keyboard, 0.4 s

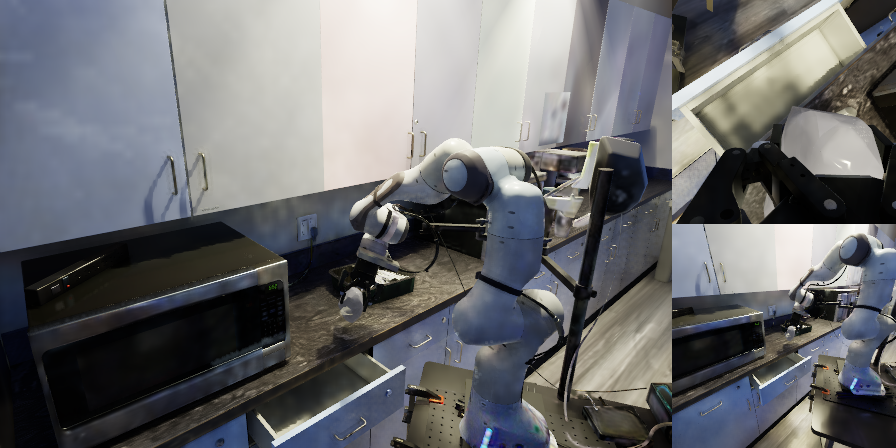R 52 653 1130, -35 83 -43, -93 -37 2, 74. Camera 999, 0 32 95, 100 0 0

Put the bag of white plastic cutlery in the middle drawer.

> d3 f23 s60 k12 e12 x39
